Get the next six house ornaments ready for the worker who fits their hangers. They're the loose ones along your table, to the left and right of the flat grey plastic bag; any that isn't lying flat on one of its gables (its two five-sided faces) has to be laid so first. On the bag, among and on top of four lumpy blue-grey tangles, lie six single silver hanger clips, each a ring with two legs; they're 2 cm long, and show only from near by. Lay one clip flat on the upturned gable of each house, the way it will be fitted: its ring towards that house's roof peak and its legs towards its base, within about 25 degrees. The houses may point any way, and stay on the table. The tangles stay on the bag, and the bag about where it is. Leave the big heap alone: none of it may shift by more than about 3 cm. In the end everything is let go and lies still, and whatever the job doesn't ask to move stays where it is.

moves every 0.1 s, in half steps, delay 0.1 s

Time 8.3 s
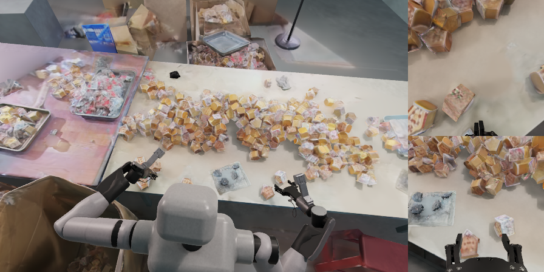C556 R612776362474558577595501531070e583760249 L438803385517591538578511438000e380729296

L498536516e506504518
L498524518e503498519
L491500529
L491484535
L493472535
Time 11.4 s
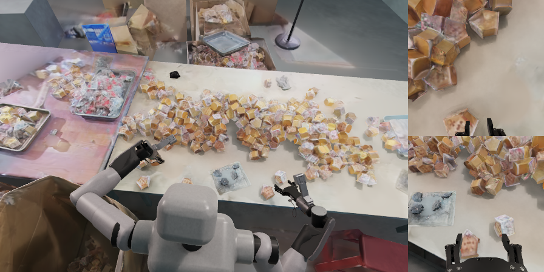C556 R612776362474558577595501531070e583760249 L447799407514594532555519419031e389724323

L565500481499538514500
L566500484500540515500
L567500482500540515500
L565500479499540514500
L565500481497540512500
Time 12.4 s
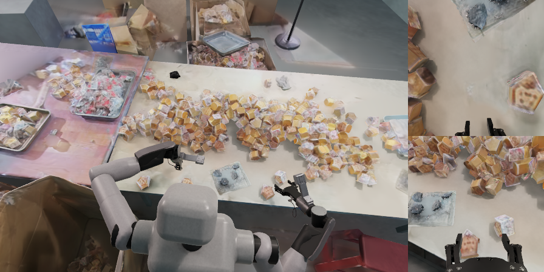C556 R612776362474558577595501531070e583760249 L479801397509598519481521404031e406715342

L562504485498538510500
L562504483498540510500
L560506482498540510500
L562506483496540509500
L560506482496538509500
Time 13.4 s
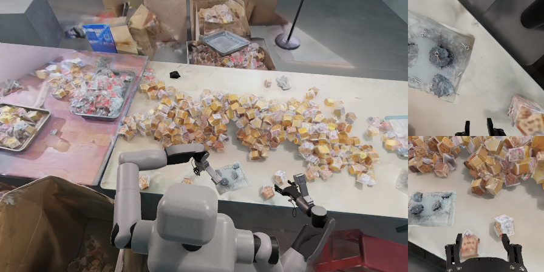C556 R612776362474558577595501531070e583760249 L509804387504600508421508439031e434710354

L560512482494538507500e576486509
L534506494499522504500
L531508493500520502500
L533512492497524503500
L539512485495524503500
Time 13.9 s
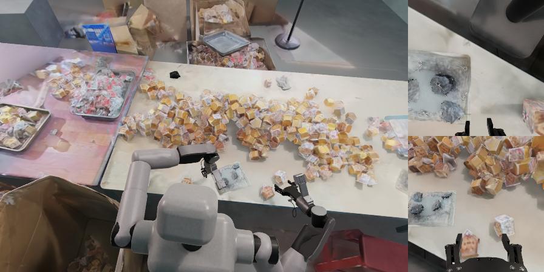C556 R612776362474558577595501531070e583760249 L519807385502600504408503461031e446709355

L523510491498514501500
L514512493498510501500e525494498
L514514493498512501500e527496499
L515512498500512502500
L513510497500510500500
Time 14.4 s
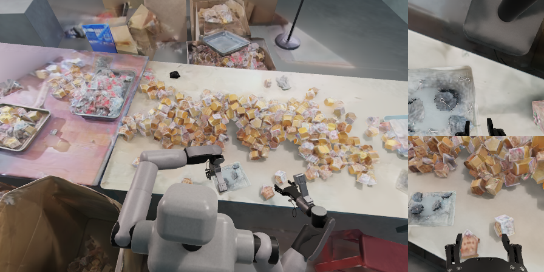C556 R612776362474558577595501531070e583760249 L523809383501600501404501471031e454709355

L512510495498508500500
L510510494498508501500
L510510494498508501500
L510510494498508501500
L507508496
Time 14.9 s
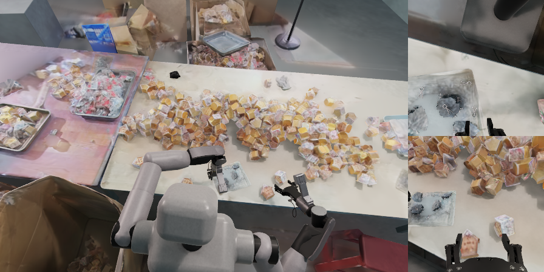C556 R612776362474558577595501531070e583760249 L526811382500600500402500479031e457710354

L503504495
L501502496
hold
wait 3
L503512497500502500485
L505520495500504500485
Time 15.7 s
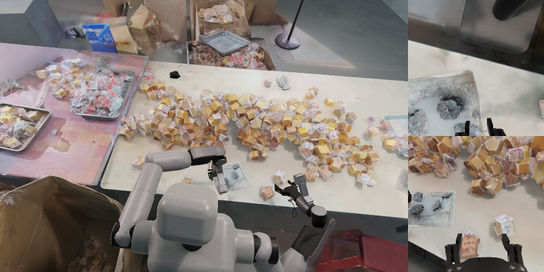C556 R612776362474558577595501531070e583760249 L526812382500600500402500480029e458711354

L508522494500504500490
L505514497
L502512499
L502512500
L502512499
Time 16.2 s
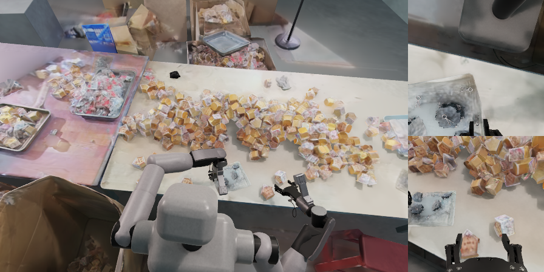C556 R612776362474558577595501531070e583760249 L527816381499600500402499482017e460713353

L504512499
L502512499
L502512499
L502508499
L502504499
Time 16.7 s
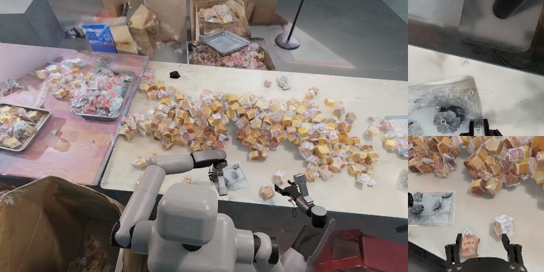C556 R612776362474558577595501531070e583760249 L527818381499600500402499482017e461715352

L500504498
hold
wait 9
L500502498500500500483
L500502498500500500483
L500502500500500500492
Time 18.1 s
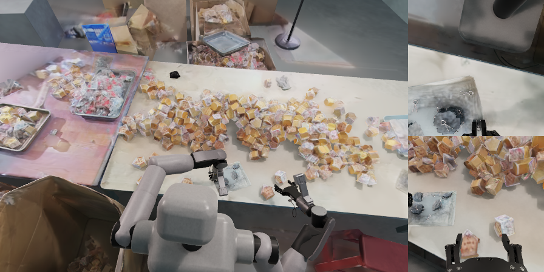C556 R612776362474558577595501531070e583760249 L528819381500600500402500482007e462715352

L500500500500500498494
L500500500500500498494
L500500500500500500494
hold
hold
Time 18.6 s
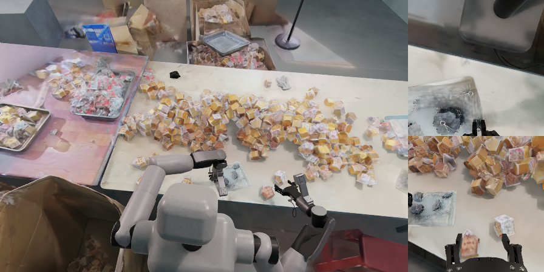C556 R612776362474558577595501531070e583760249 L528819381500600500402500482006e461715352

hold
hold
L498494500
L496488501
L475472510
L456460520
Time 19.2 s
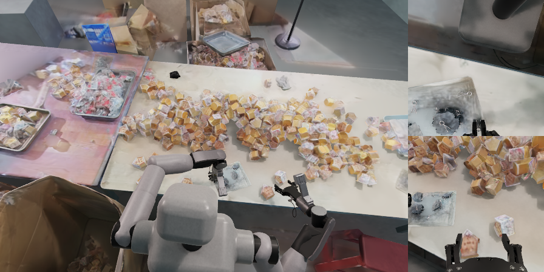C556 R612776362474558577595501531070e583760249 L526817381500600499402500483006e458713353

L439462528
L435468527
L433474528
L433476528
L431478528
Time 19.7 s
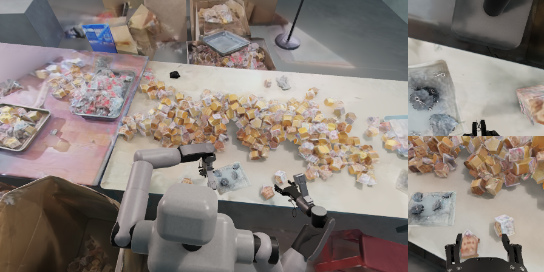C556 R612776362474558577595501531070e583760249 L510810387500600500402500482006e445707355

L431480528
L431482528
L431484528
L431484528
L431486528
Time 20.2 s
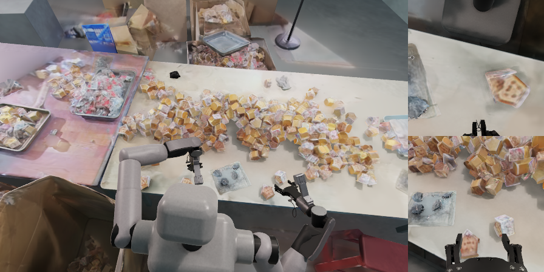C556 R612776362474558577595501531070e583760249 L493807393500600500402500482007e432703355

L431486528
L429488527
L429488527
L431488528
L431490530
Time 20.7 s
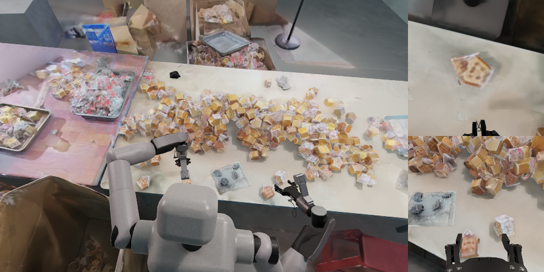C556 R612776362474558577595501531070e583760249 L477805398500600499402500483007e422700353

L428490531
L427492529
L429492529
L429494529
L428494531
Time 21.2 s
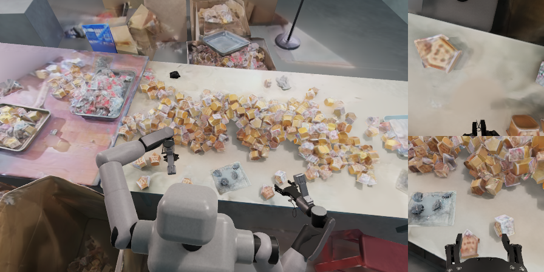C556 R612776362474558577595501531070e583760249 L460804403500600499401500483007e415700350

L426496531e474514487
L429498529e476518488
L459500516
L466500514500496500494
L463502515
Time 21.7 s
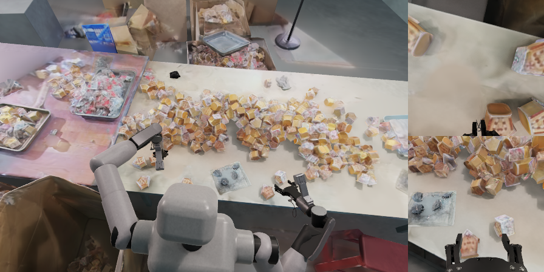C556 R612776362474558577595501531070e583760249 L444803409500600499402500482007e410702347

L456502520
L472502512
L479506509
L480508507
L480508507
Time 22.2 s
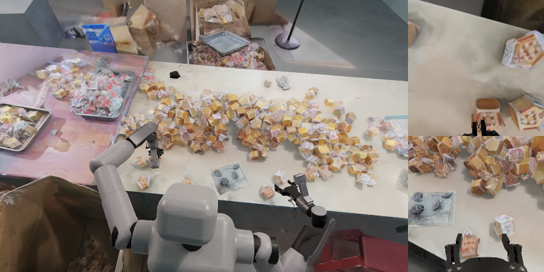C556 R612776362474558577595501531070e583760249 L437805412500600500402500481007e410703347

L486506507
L488506507
L490506506
L490504506
L490504506
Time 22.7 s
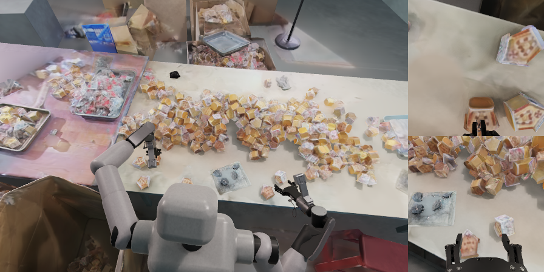C556 R612776362474558577595501531070e583760249 L434806413500600500402500481007e410704347

L490504506
L495502503
hold
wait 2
L500498502500500500514
L500498502500500500511
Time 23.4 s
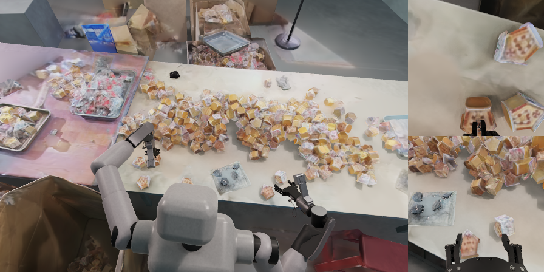C556 R612776362474558577595501531070e583760249 L433807413500600500402500481008e410705347

L500500502500500500508
hold
hold
hold
L504492499
L509484498
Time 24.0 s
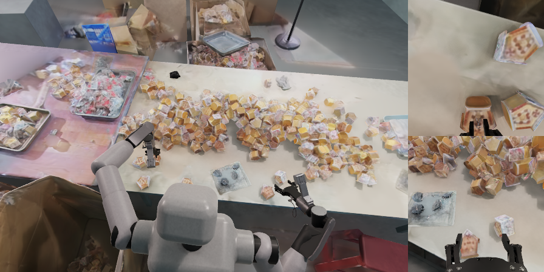C556 R612776362474558577595501531070e583760249 L433807413499600499402499481017e410704347

L526476494500496498500
L542474490500492498500
L558476484499492498500
L565478481499490498500
L569482480499490498500
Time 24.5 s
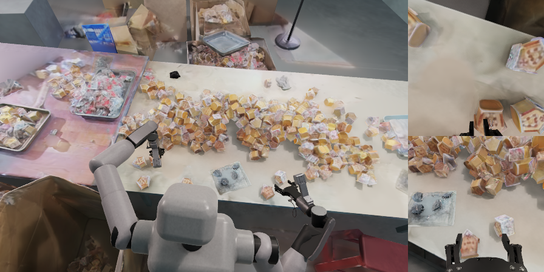C556 R612776362474558577595501531070e583760249 L442802410501600498403500475017e410702347

L571486479499490498500
L574488477499490498500
L574490477497490497500
L572492477497490497500
L571494479499490498500
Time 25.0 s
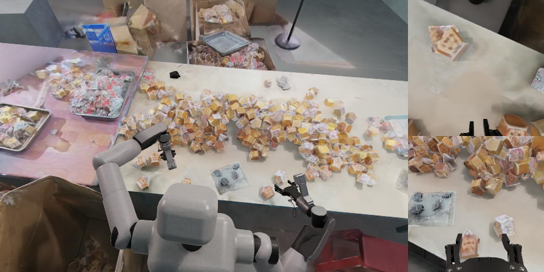C556 R612776362474558577595501531070e583760249 L459800405503600496406502465017e413700349

L572494477499490498500
L572494475497490497500
L572498475497490497500
L572500475497490497500
L573500473497490497500
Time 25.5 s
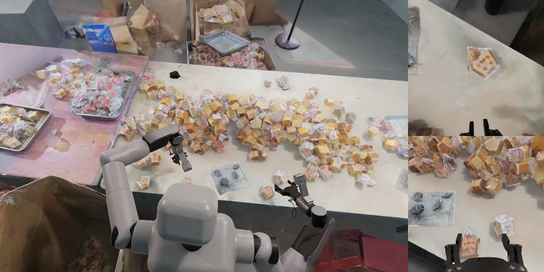C556 R612776362474558577595501531070e583760249 L477799400506600495411503455017e419701351

L572500475497490497500
L572502475494490499500e544494513
L572502475494490499500e546494514
L567500480498490500500
L569502478499488498500
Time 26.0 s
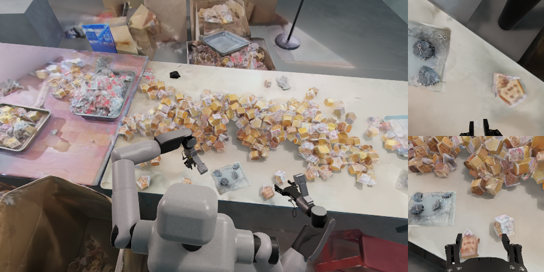C556 R612776362474558577595501531070e583760249 L495799394509599492416503446017e429701354

L572504477497488497500
L572504475496490499500
L570506476496490499500
L572506475496490499500
L570508476496488499500e553506501
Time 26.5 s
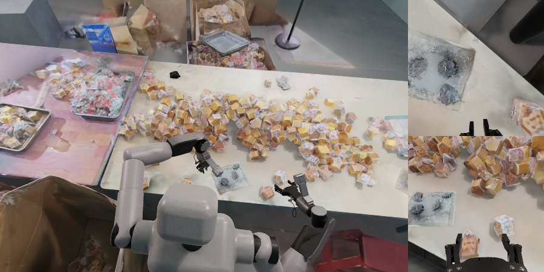C556 R612776362474558577595501531070e583760249 L512800388511599491422503438017e439704356

L572508475495488497500e554508499
L567510480496488499500
L567512480496488499500
L543508484498494500500
L538508487498494500500
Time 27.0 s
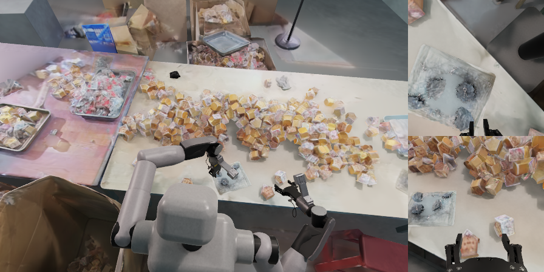C556 R612776362474558577595501531070e583760249 L530802382514598488429501430017e453707355

L540510489498492500500
L543510484497494497500
L525508490
L518510494498496500500
L517512496
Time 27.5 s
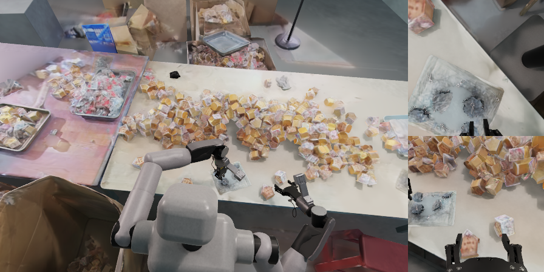C556 R612776362474558577595501531070e583760249 L537804380515598487432501427017e458710354

L518512494498496500500
L514510495
L512508495500496500500
L511508497
L511508497498498500500
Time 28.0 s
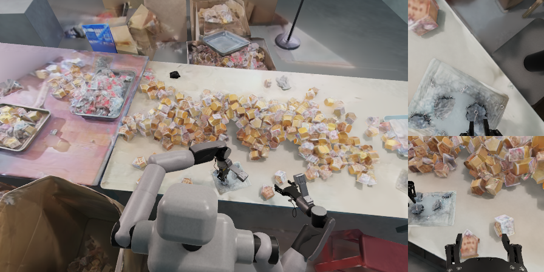C556 R612776362474558577595501531070e583760249 L541807379515598487434501425017e462712353

L509508496
L509506496498496500500
L505504497
hold
hold
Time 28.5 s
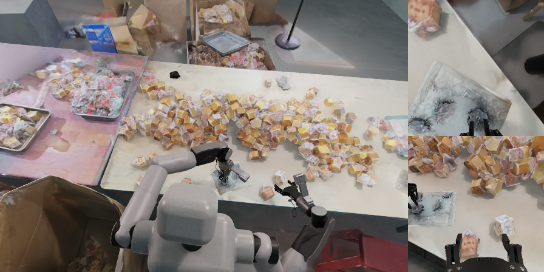C556 R612776362474558577595501531070e583760249 L542808378516598487435500424017e464714352

hold
L500510500500502500500
L500516500500506500500
L498520500500506502500
L498512500
L498510500
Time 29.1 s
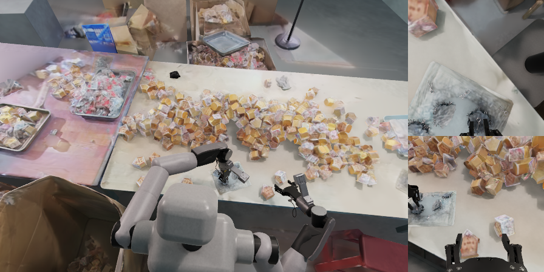C556 R612776362474558577595501531070e583760249 L542811379516598486433500425017e465715351

L498510500
L499512498
L501512496
L501512496
L501508496
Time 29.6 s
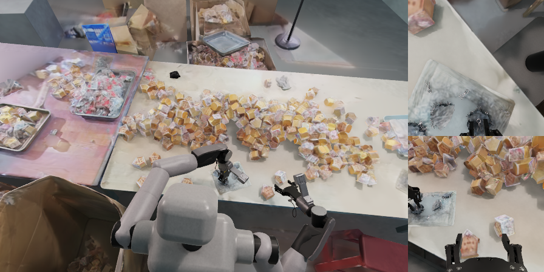C556 R612776362474558577595501531070e583760249 L542813379515598486433500426017e466718350

L501504496
hold
hold
hold
L500500498500502500483
L500500498500502500483
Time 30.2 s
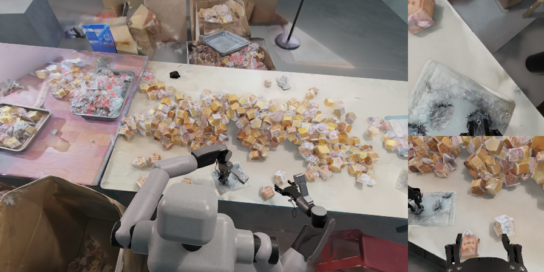C556 R612776362474558577595501531070e583760249 L542814379515598486433500426012e466719350

L500500500500500500492
L500500500500500500494
L500500500500500500494
L500500500500500500494
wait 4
L496492499
L494486500
L477476502500494500494
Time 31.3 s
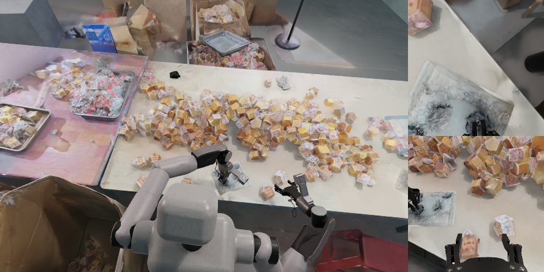C556 R612776362474558577595501531070e583760249 L542813378515598486433500426007e464719350

L462470503502488500494
L447470505501484502494
L442472502501482502494
L435476504501480502494
L430476501501480502494
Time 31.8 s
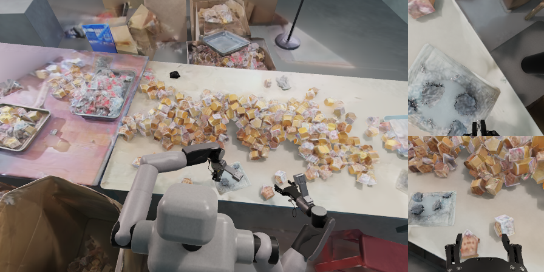C556 R612776362474558577595501531070e583760249 L530808378515598488443498418007e451715354

L427478502501478502494
L428480500501478502494
L427482502501478502494
L428482500501478502494
L427484502501476502494
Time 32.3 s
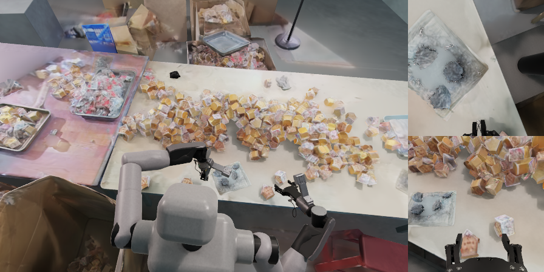C556 R612776362474558577595501531070e583760249 L510803378513599492462498408007e430711353

L428486500502476500494
L428488500502476500494
L426490498502476500494
L426492498502476500494
L426494498500476500494
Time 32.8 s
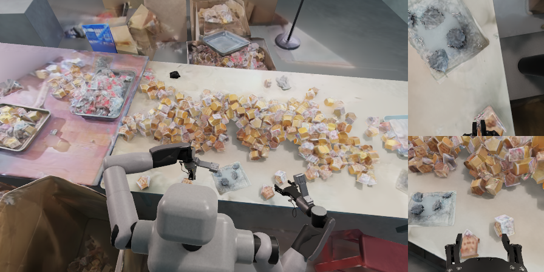C556 R612776362474558577595501531070e583760249 L492800378513599497483499402006e413711347

L426494498500476500494e438512461
L426494500502474500494e439514458
L427496496500474500494
L427498496500474500494
L426500498502472500494
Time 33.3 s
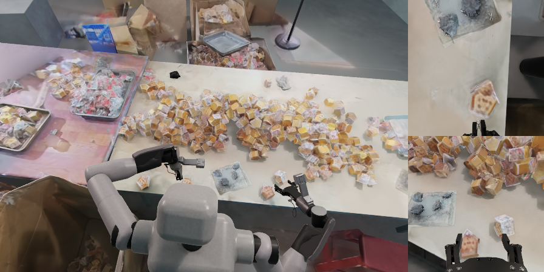C556 R612776362474558577595501531070e583760249 L474799378513599500505499400006e398712337

L426500498502472499494
L425500495502474499494
L422502497502472499494
L424504497500472498494
L424504497500472498494
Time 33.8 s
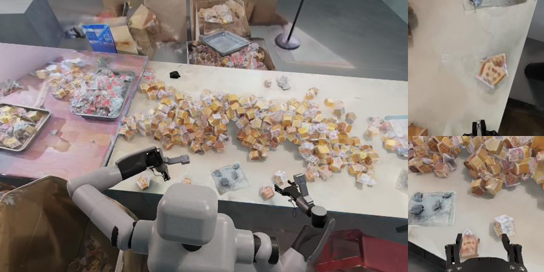C556 R612776362474558577595501531070e583760249 L457800377514599505526501404006e387712325

L424506497500472498494
L425506495502472499494
L424508497503472497494
L425510495501472496494
L451506498500482498494
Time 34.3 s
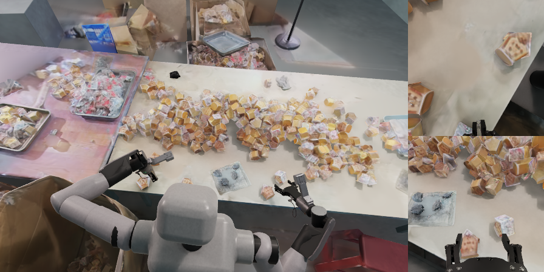C556 R612776362474558577595501531070e583760249 L440801377515598510549501413006e379711313

L457508499500486500494
L459508500500484498494
L451510500502482499494
L469506500502488499494
L475508500500492500494
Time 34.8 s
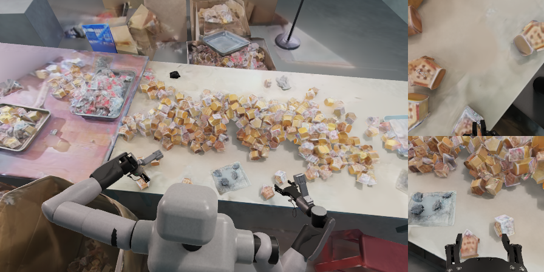C556 R612776362474558577595501531070e583760249 L428803376515598512561501421006e376709306

L479510501500492500494
L477510500500490500494
L480508499500492498494
L483506502
L483506502502494500494
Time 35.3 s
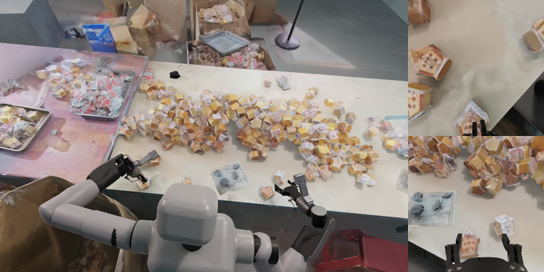C556 R612776362474558577595501531070e583760249 L425805376516598513565500424006e376708304

L487506501
L488506499500496500494
L487506501500494500494
L490504499
L494502500
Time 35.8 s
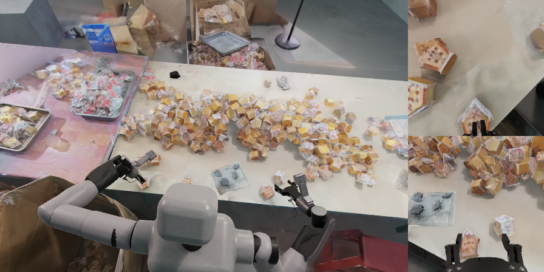C556 R612776362474558577595501531070e583760249 L422807376515598514568500427006e375708303

hold
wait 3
L498498501500500500514
L500498502500500500511
L500500502500500500508
hold
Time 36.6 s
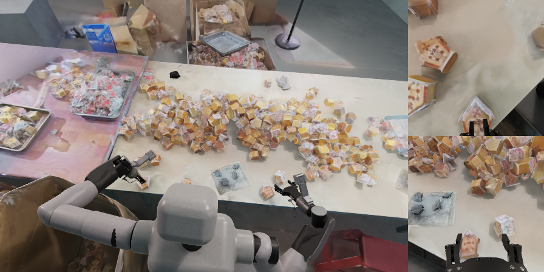C556 R612776362474558577595501531070e583760249 L422807376515598514569500427016e375708303

hold
hold
L504492499
L509486498
L527478499
L544476499501500496500
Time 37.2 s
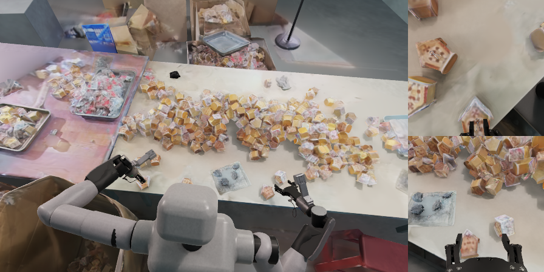C556 R612776362474558577595501531070e583760249 L423805376515598514569500428016e375708303

L563478497502500492500
L569484495500498492500
L574490492500498494500
L577492491500498494500
L579494491500500494500
